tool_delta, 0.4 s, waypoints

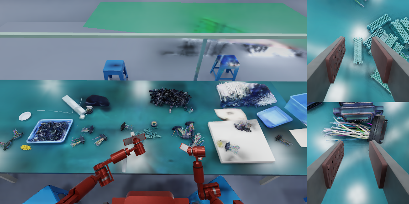R 304 1175 548, 27 87 41, 84 -1 -54, 31. L -169 1188 668, -20 82 54, 94 0 35, 32. Camera 1259, 0 74 67, 100 0 0

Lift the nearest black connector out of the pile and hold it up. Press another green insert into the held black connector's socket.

R488525523489497525501 L500503499500500500501
